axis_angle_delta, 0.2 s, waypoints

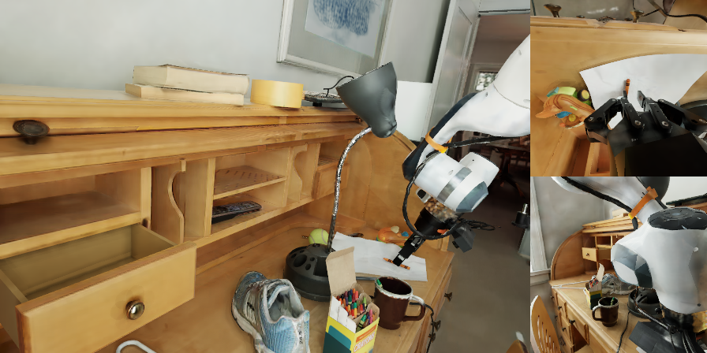R 485 -475 26, 40 0 -92, 5 100 2, 25. Camera 359 468 451, 52 -82 -25, -83 -55 10

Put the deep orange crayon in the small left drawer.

position: 0.4 -0.9 -0.9; rotation: -0.63 -0.73 -0.28 1.8; gripper: 2.5
